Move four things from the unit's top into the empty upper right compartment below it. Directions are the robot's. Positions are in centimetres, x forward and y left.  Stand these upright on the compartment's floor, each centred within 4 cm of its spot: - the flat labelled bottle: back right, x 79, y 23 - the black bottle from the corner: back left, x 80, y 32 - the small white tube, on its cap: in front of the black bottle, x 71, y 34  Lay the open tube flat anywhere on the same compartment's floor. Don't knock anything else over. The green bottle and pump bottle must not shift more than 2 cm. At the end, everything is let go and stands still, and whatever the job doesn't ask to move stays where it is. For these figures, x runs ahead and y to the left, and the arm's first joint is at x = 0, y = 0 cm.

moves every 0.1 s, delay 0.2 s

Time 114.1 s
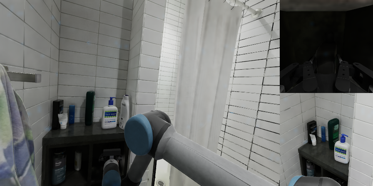C504 R464618437475515596597500525039

R501505519
R501504510
R501503505
R501502503499500499514
R500502501499500500514
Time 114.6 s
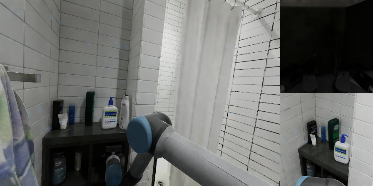C504 R464620446475515596597500525039

R500501500499500500514
R500500500500500500514
R500499499500500500512
hold
hold
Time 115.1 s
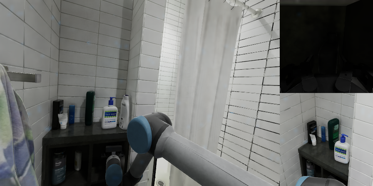C504 R464621447475516596597500525053

hold
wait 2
R504499483
R509499466
R515499442
R520498422
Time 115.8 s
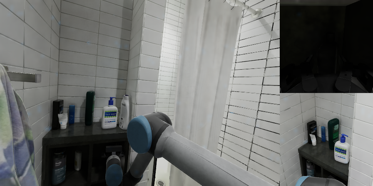C504 R464620446475516596597500525053

R523498409
R525497401
R519489406499498499500
R513480412499495497500
R497461430498490494510
